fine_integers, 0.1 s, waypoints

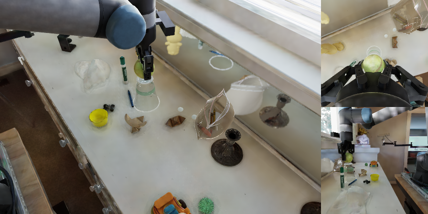R 551 51 148, 0 0 -100, -34 -94 0, 60. Camera 235 -464 629, 40 55 -74, 81 -59 0
55129,5115,14826,-30946,5406,-11,6047

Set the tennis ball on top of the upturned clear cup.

55153,4972,14044,-30958,5350,-23,2066
